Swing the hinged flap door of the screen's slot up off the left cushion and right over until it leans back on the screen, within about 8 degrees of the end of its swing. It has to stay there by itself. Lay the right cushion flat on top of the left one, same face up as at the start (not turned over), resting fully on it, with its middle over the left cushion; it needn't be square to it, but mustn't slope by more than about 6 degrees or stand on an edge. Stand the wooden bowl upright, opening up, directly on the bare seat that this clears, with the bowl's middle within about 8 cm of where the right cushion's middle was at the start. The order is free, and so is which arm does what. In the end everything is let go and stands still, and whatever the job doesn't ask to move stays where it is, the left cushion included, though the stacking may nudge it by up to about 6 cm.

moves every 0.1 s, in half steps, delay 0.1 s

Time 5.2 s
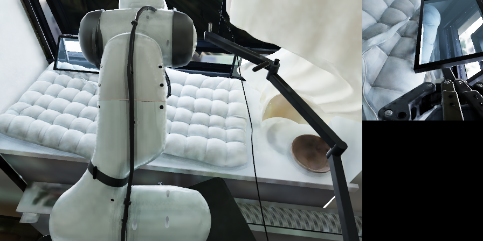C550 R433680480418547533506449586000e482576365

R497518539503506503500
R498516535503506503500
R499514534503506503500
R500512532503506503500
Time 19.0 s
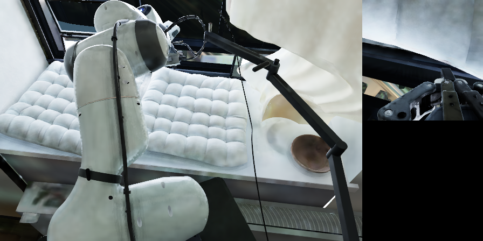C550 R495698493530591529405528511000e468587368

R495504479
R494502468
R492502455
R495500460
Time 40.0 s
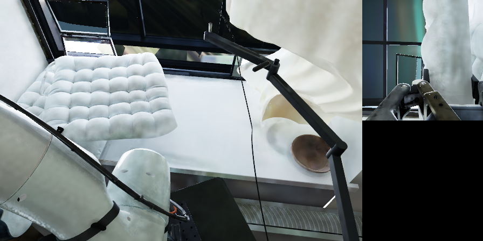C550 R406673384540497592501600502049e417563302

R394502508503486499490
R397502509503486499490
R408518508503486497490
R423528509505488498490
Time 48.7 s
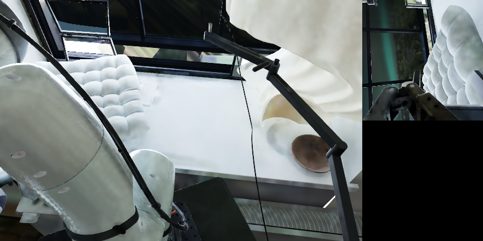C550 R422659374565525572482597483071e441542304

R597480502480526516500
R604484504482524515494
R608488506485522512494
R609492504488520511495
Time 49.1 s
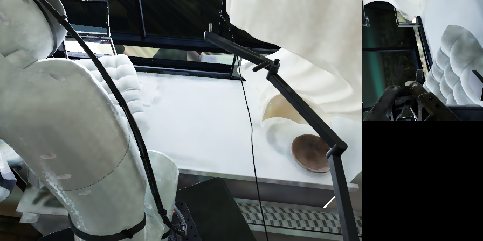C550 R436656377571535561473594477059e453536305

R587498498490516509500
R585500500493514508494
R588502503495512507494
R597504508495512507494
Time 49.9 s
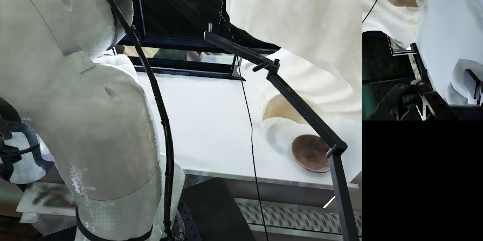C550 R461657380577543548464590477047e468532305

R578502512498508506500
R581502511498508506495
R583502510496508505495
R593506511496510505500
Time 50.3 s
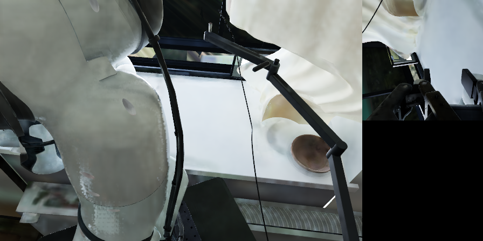C550 R473657382578545543461589478042e474531305

R577504510496508505500
R580508507498508506500
R583512505499508504500
R594518505499508504500
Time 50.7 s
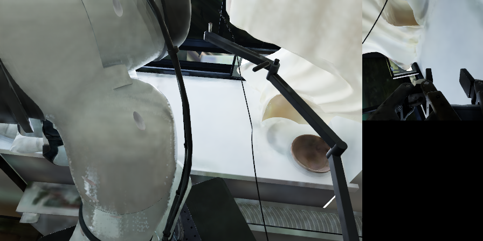C550 R485658384579547538457588479042e479531304

R578516502499506504500
R577520499499506504495
R579524498499506502495
R588528497501506503495
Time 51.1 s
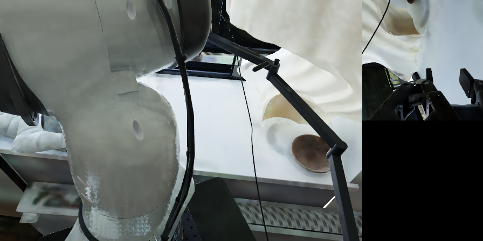C550 R496661384580549535456587479037e483531305

R573524496501506503500
R575530492504506501500
R577536491504506501500
R586544490504506499500
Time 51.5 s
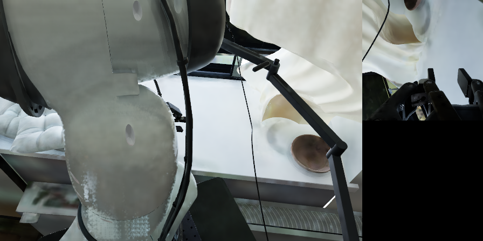C550 R507665384580551532454586479037e485531306

R573540489504506499500
R575542490503506499500
R577544491503506497500
R588548490503506497500
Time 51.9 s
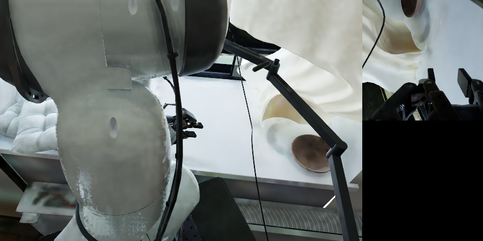C550 R518670382580551531453586480037e485532309

R575542492503506497500
R578542495503506497500
R583542499505506498500
R593544500505506498500
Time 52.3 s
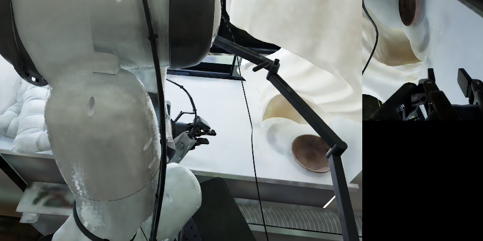C550 R528676380581552529452586481037e483533315

R580536502504506495500
R584534502504504495500
R587532505504504495500
R601534503503504497500
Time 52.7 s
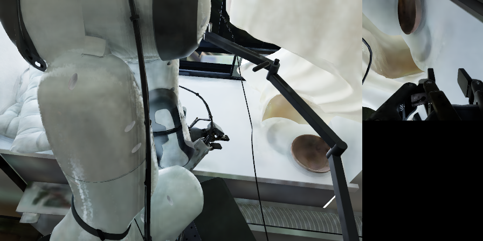C550 R539680378581551528452586482037e482535322

R582526503
R586524502
R588522503
R599524501
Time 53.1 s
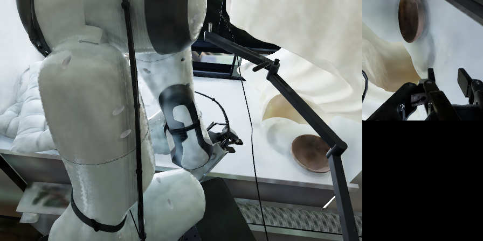C550 R550683377582551527452586482037e482538328

R609524497
R613524497
R613526499
R613526499
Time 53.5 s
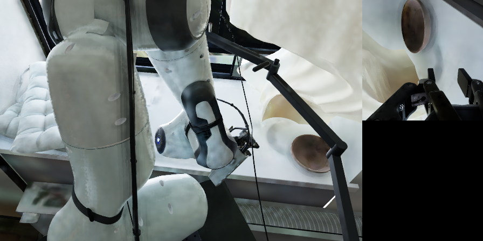C550 R564686375582551527452586483037e485542334

R610528500
R604528500
R579524504
R568524506
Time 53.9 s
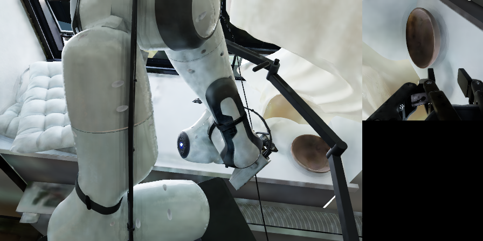C550 R578688373582550526453586483037e489546340

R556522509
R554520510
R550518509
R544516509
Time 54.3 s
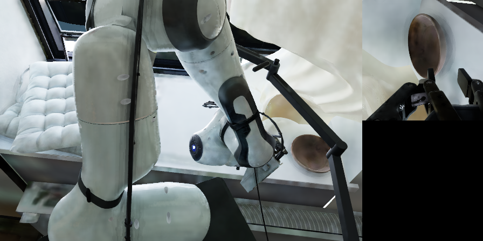C550 R585689373582550526453586483037e492550344

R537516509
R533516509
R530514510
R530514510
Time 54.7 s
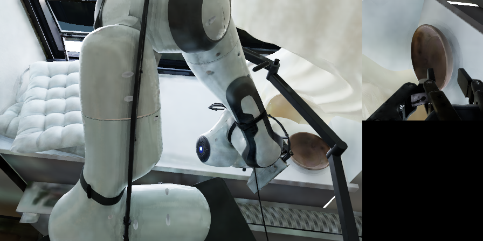C550 R589690372583550526453586483037e494551346

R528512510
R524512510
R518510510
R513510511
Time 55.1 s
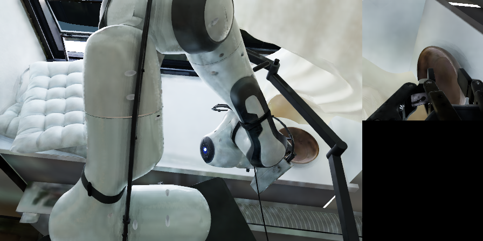C550 R591691372583550526453586483037e495552346

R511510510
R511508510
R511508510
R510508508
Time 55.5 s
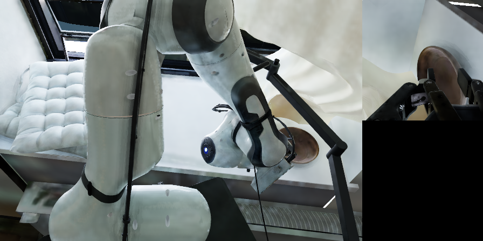C550 R592691373582550527453587483037e495553347

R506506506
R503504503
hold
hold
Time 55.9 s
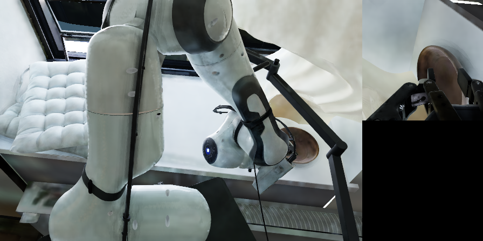C550 R593692374582550527453587484037e495554349

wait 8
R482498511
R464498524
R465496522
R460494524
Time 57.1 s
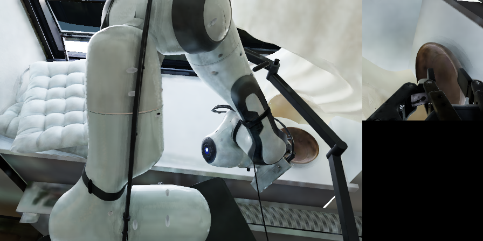C550 R590693376582550528452586484037e494555349

R459492520
R461492516
R470492509
R473490505
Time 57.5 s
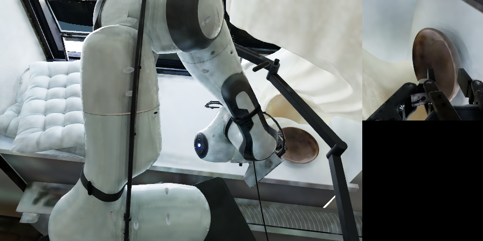C550 R585693380581550529452586485037e491554349

R477490500
R477490500
R475490500
R474492502
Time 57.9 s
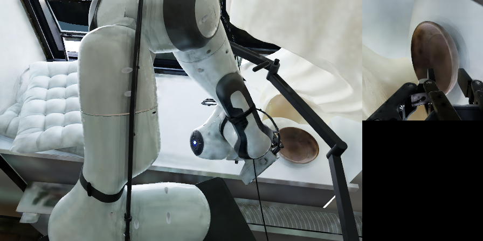C550 R583693382582550529452586485037e490554349

R474492502
R479492499
R484490497
R488490492
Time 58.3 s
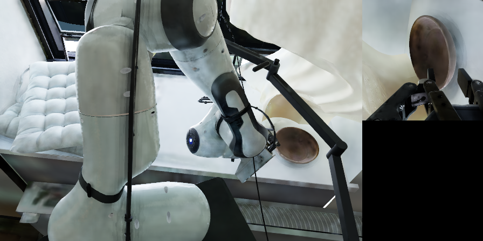C550 R581693384581550529452586485037e489554349

R491490490
R491490489
R493492489
R493492491
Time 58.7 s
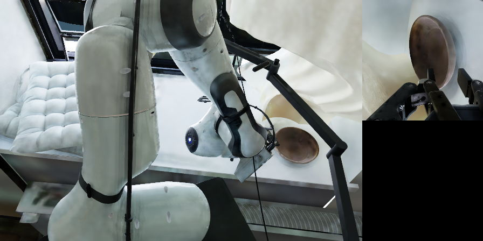C550 R580693383582551528452586484037e489553349

R496492494
R499494497
R503496499
R504496499
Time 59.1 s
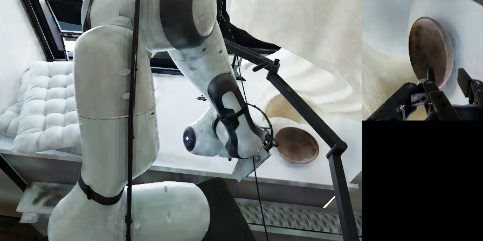C550 R579692382582551527452586483037e489552348

R506498500
R506498500
R504500499
hold
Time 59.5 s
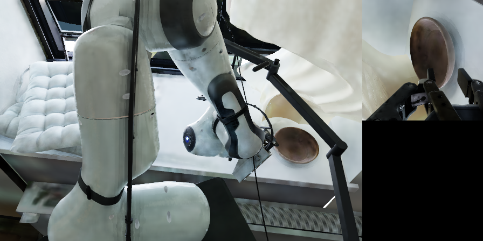C550 R579692382582550527453587484037e489552348

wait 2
R516520508
R531540513
R542552519
R549560523
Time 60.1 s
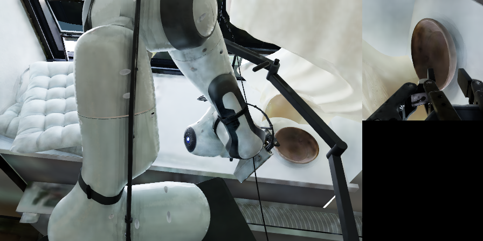C550 R582693382583549526454587483037e490554349

R548560525
R546560526
R542556525502496505500
R540556524502496505500
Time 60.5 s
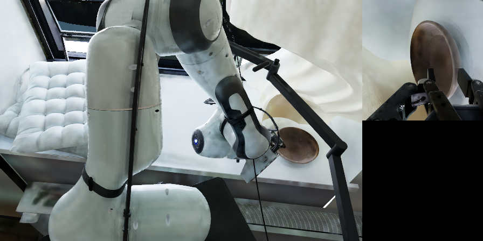C550 R588697384584548526455588483037e492560354

R529548521502498505500
R518540517502498507500
R507534515504498508464
R504530514504498508464
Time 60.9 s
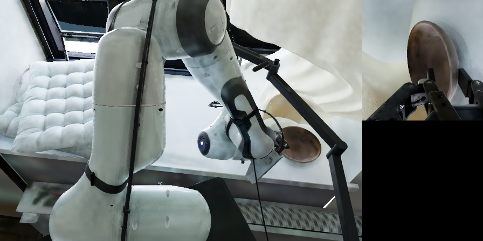C550 R591700386584547526456588483034e494563356

R502528511504498508466
R503526510502498507477
R504522508502500507487
R502516505501500504490
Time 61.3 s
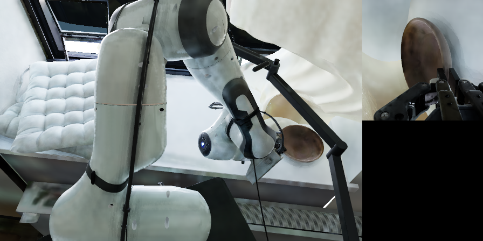C550 R592702387583548527454587484010e495564357

R499512502501500504491
R498510499499500502491
R497508497499500502492
R497506497
